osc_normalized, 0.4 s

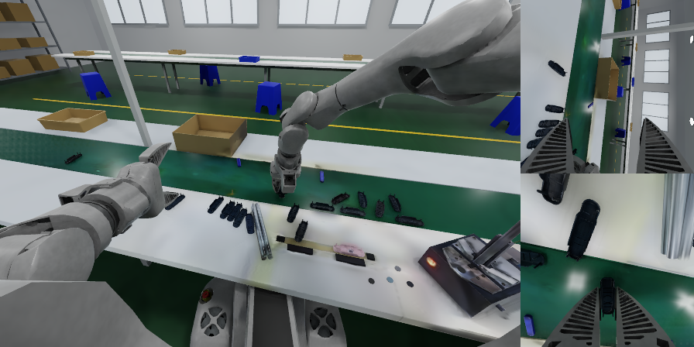R 392 -54 37, 35 1 -94, -2 100 1, 25. L 186 251 278, 94 0 -33, 33 3 94, 119. Base. Camera -236 26 577, 81 1 -59, 1 -100 0

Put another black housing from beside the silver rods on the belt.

[0.002, 0.007, -0.084, -0.004, 0.011, 0.031, 0.35, 0.000, 0.000, 0.000, 0.000, 0.000, 0.000, -0.98, 0.000, 0.000, 0.000]
